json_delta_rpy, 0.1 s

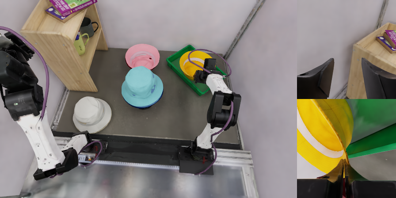R 466 -311 114, 56 -8 -83, -82 12 -56, 0. L 217 450 570, 73 66 19, 66 -75 9, 50. Camera -164 -47 958, 47 3 -88, 7 -100 0

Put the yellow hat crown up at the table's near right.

{"right": {"position": {"x": -1.2, "y": 0.1, "z": 15.9}, "rotation": {"roll": 0.0, "pitch": 0.2, "yaw": 0.0}}, "left": {"position": {"x": 12.7, "y": -17.0, "z": -4.6}, "rotation": {"roll": 0.2, "pitch": 0.5, "yaw": -4.8}}}
